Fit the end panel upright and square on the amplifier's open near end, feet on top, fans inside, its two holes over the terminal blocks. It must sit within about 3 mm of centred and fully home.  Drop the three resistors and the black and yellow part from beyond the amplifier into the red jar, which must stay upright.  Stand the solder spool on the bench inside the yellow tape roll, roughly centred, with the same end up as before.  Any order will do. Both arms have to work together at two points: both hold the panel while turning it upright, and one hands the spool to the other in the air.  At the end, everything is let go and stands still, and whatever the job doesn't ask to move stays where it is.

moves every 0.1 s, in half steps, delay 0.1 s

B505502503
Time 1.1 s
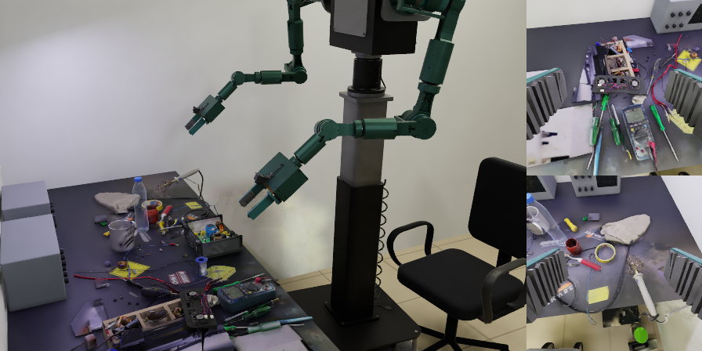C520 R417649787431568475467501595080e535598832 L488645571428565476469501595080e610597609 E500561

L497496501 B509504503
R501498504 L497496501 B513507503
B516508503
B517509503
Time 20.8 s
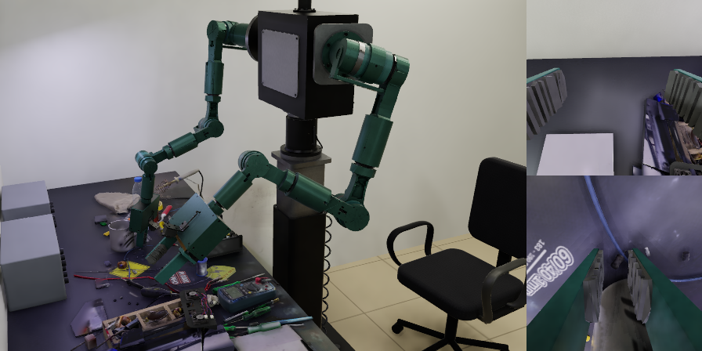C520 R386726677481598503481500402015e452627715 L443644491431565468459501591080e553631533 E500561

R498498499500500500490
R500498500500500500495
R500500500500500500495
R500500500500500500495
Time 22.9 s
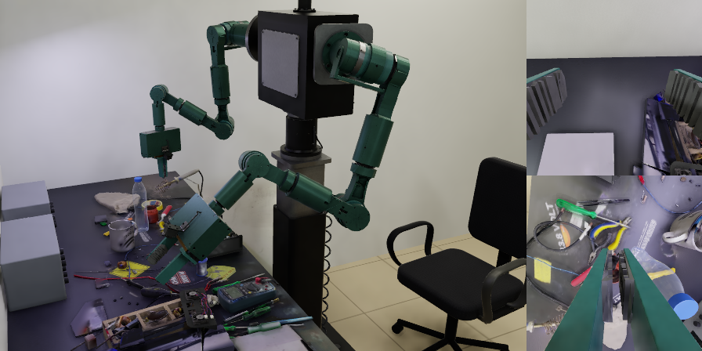C520 R403674715502600493431496427006e459633732 L444644490431565468459501591080e553631533 E500561

R500496504e497500512
Re497500512
hold
hold
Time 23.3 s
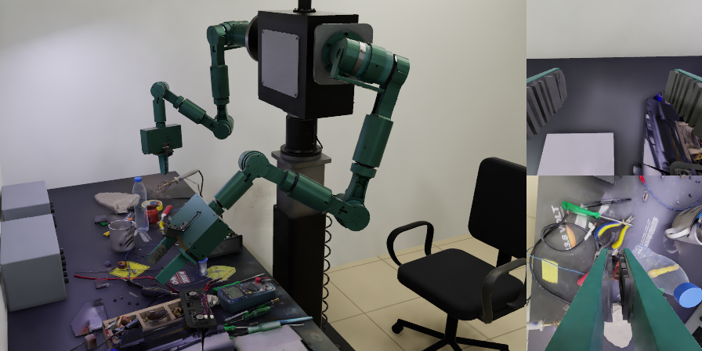C520 R404671718503600493428497430006e458633734 L444644490431565468459501591080e553631533 E500561

hold
R497506501498502499495e501500507
R488522503494508499495e500502518
R474544508492518498495e500502531
R465564512489528495495e497502543
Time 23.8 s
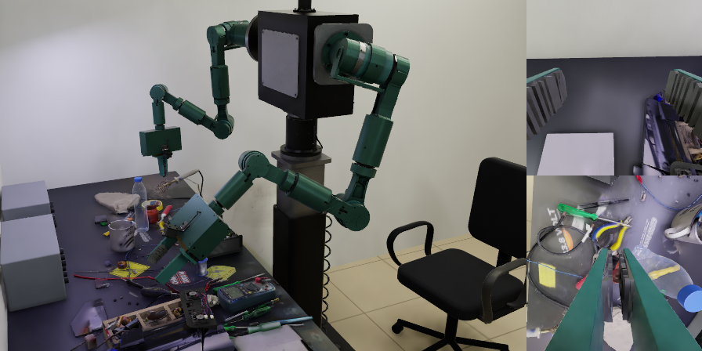C520 R402675718503599489425495434006e458634736 L444644490431565468459501591080e553631533 E500561

R462576515484538492495e495502551
R459582520482548491495e495500560
R460582527480554490495e496498563
R459576534480558490495e497496561
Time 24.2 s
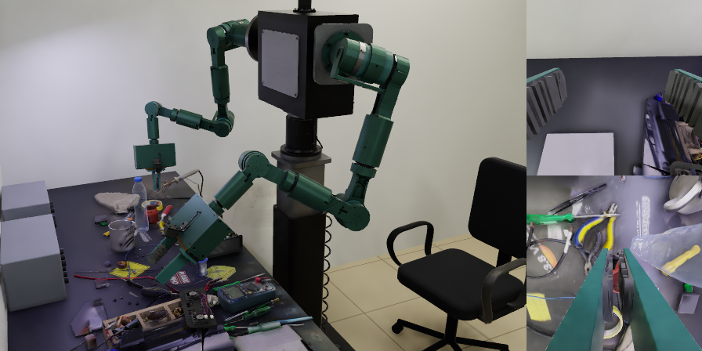C520 R394692721504597476408494462006e457634747 L444644490431565468459501591080e553631533 E500561

R460566541483560490495e495494556
R467554542485554490500e495494547
R474538536490542493500e496494536
R483522525495524496500e498496523
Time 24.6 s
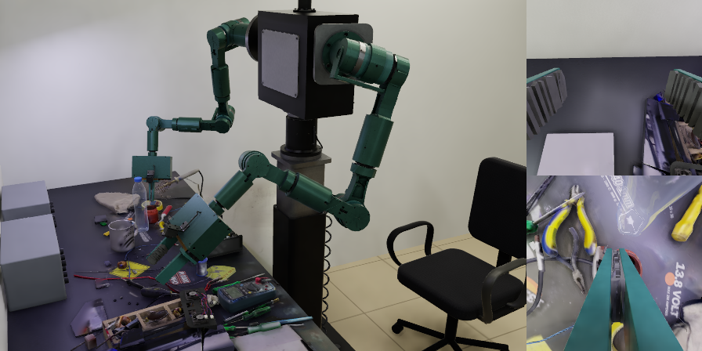C520 R387705729498593464400499503000e457633757 L444644490431565468459501591080e553631533 E500561

R500500500500500500500
R500500500500500500500
R497504505
hold
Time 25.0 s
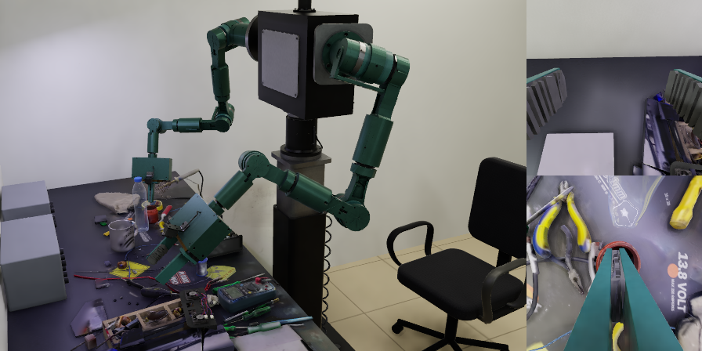C520 R385707730497593463400500509000e457633760 L444644490431565468459501591080e553631533 E500561

hold
hold
R510482494501496503500
R520466487503490504500
R542450473505482507500
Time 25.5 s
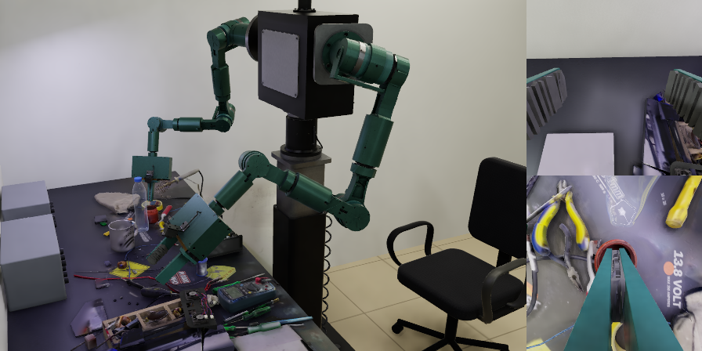C520 R386705730496593464400499507000e458633760 L444644490431565468459501591080e553631533 E500561

R559434464506474512500
R567434462506472512500
R565434462507472512500
R552446470506478510500
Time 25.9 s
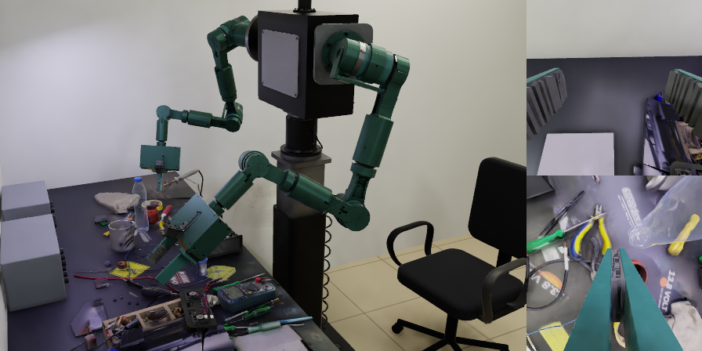C520 R397691723494594467401490488000e467633762 L444644490431565468459501591080e553631533 E500561

R540462477504484506500
R520482490501492503500
R504496497
hold
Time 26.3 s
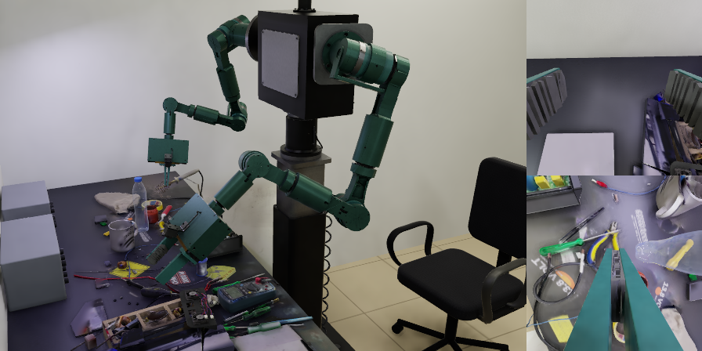C520 R404684718494595469403487478000e471633763 L444644490431565468459501591080e553631533 E500561

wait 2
R497500496501494503500e496498503
R488502488501484507500e486498511
R479502474503470512500e471496519
R472504462505454518500e456492527
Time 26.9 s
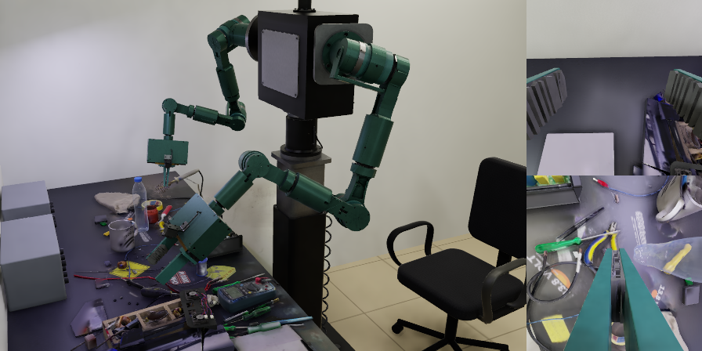C520 R404685718494595469405485473000e471633764 L444644490431565468459501591080e553631533 E500561

R468508456505442522500e446488534
R469514454508434526500e438482541
R474518457510426529500e429476546
R480524468513422528500e424470548
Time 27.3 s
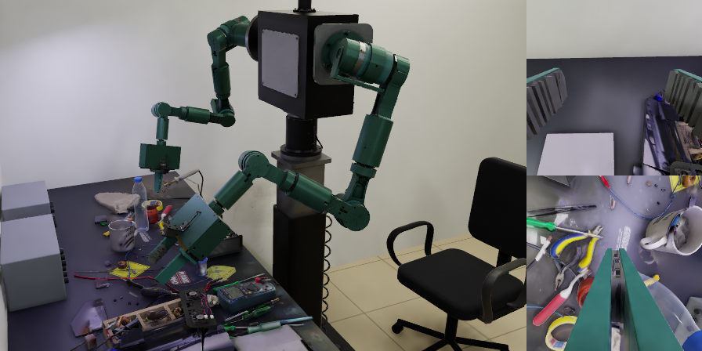C520 R397688707491595470433472431000e457630772 L444644490431565468459501591080e553631533 E500561

R487532481516420528500e419462548
R493538497518418527500e418454549
R498542517520420523500e420448546
R499544535522424519500e424444543
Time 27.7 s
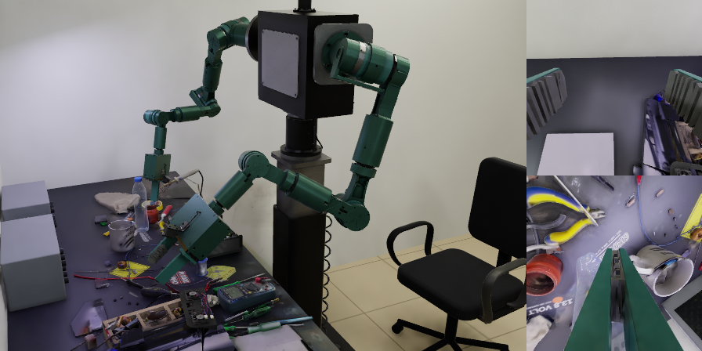C520 R395695704489596475492474404000e441622782 L444644490431565468459501591080e553631533 E500561

R500544551523430518500e430442539
R497538561522438515500e441444536
R496532567521446512500e448446530
R495524562517456510500e459452525
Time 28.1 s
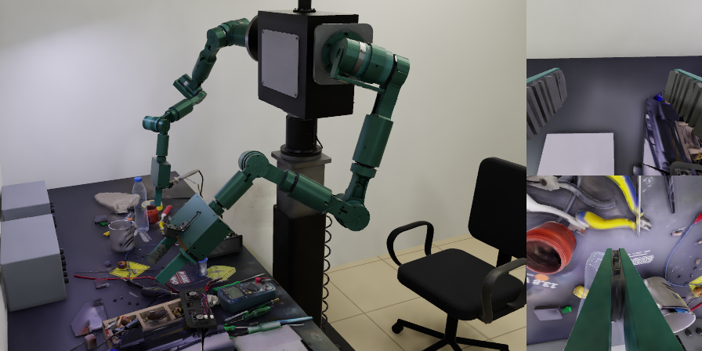C520 R395704714488598483538489408000e428611789 L444644490431565468459501591080e553631533 E500561

R495518551513468506500e472464517
R496510531507482503500e482478509
R498502513504494502500e492492503
hold
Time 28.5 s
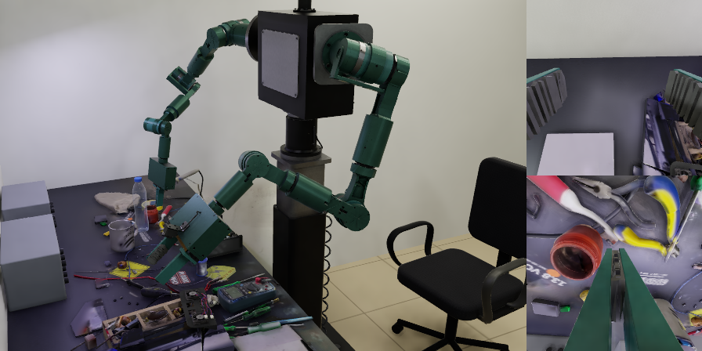C520 R394708724486599490560500420000e422604793 L444644490431565468459501591080e553631533 E500561

hold
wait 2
R495510496
R494522495504502502500
R495514496
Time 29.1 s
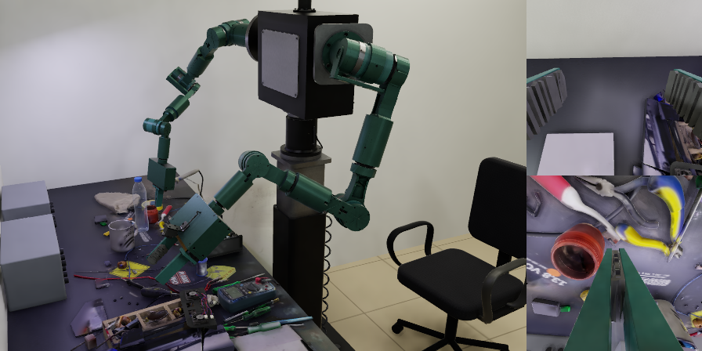C520 R393709724486599491560501420000e421604792 L444644490431565468459501591080e553631533 E500561

R496512494e486496489
R493518497501500503500e483496485
R493518497
R495516497504500502500
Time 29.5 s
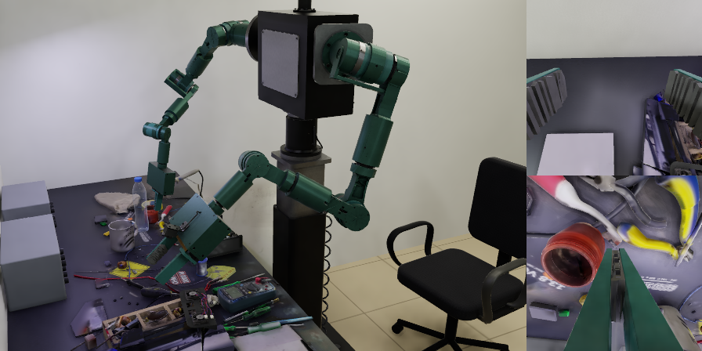C520 R393712724485598492559503419000e420606790 L444644490431565468459501591080e553631533 E500561

R495516496
R497510496
R498508499e486494491
R496510498e483492490
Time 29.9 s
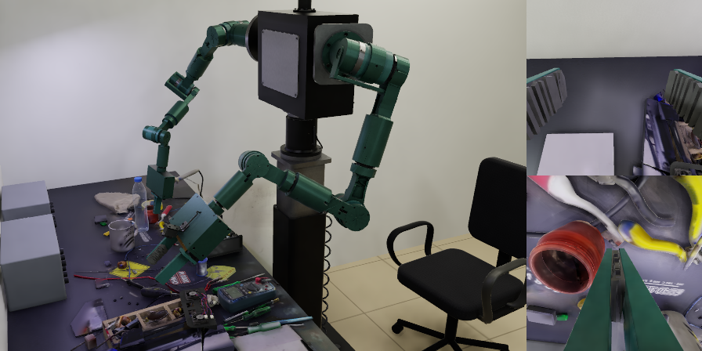C520 R392716723484598494559504419000e421608787 L443644490431565468459501591080e553631533 E500561

R498510499
R498510499
R498510499
R499506497
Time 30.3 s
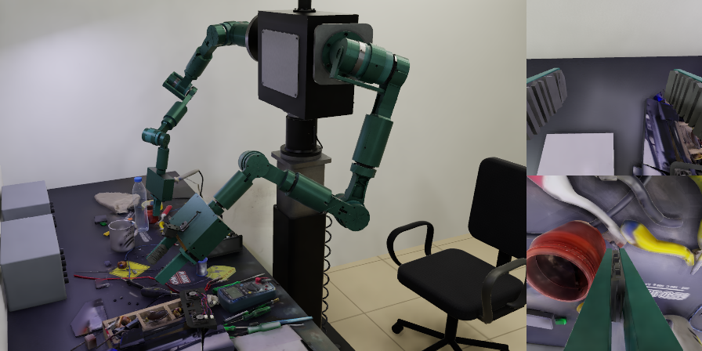C520 R391718723484598494559505419000e419607786 L443644490431565468459501591080e553631533 E500561

R499504497e486494491
R498506499e485492490
R496506500
R498508499
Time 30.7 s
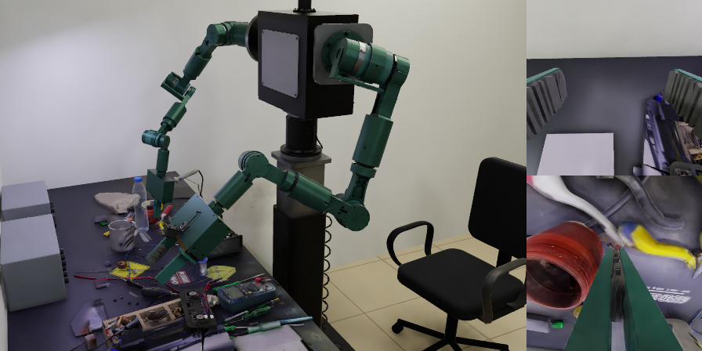C520 R391720723484598494559504420000e418607784 L443644490431565468459501591080e553631533 E500561

R500508500
R498508499
R498508499
R498508499e489496490
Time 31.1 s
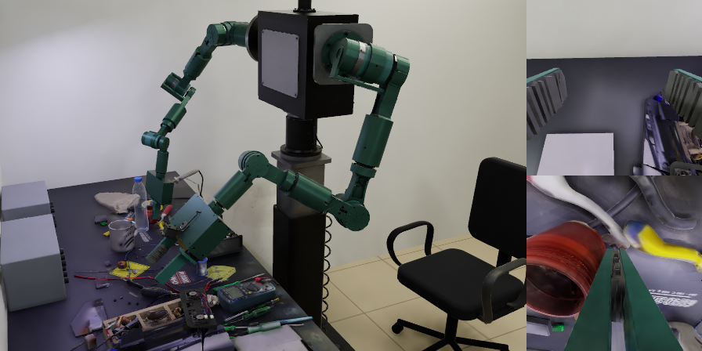C520 R390722723483598494559505419000e418607784 L443644490431565468459501591080e553631533 E500561

R498508499e485494490
hold
hold
hold
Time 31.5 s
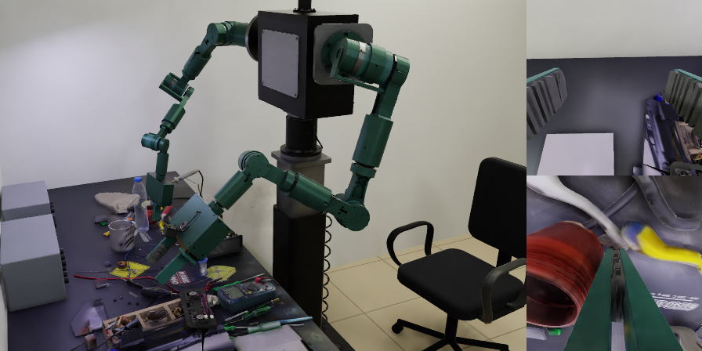C520 R390723723484598493559505420000e417607782 L443644490431565468459501591080e553631533 E500561

hold
R498500499
R496504498
R496506498
R498504499
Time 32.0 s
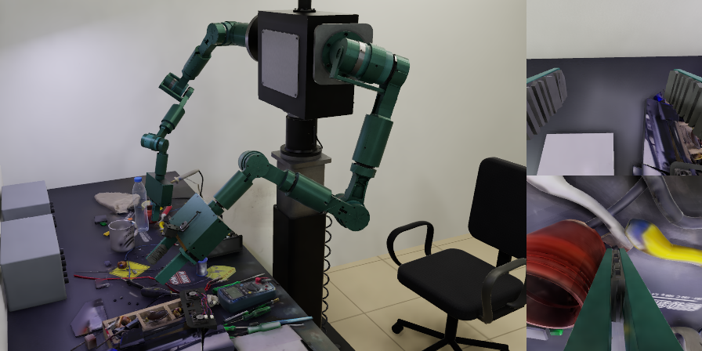C520 R389724723483598494559505419000e417607782 L443644490431565468459501591080e553631533 E500561

R498504499
Re488494492
R501504498e488494492
hold
